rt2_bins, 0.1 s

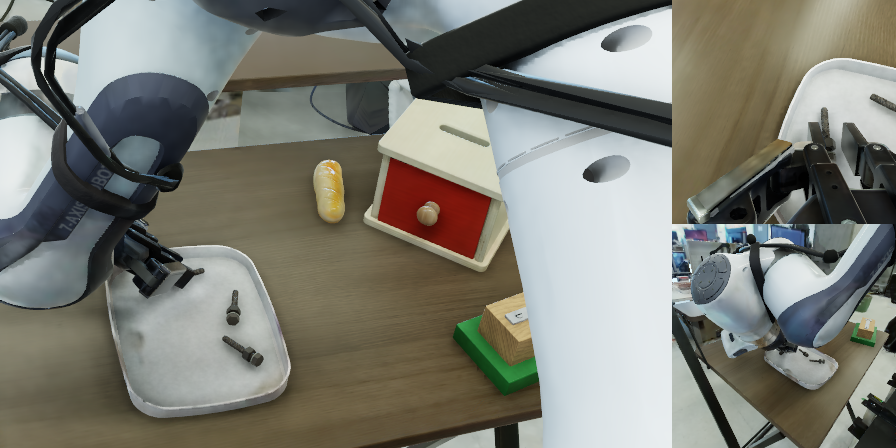R 623 152 25, 31 -64 -71, -90 -45 1, 22. Camera -97 213 690, 74 -22 -63, -17 -98 15

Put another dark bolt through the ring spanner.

0 128 128 128 128 128 128 193
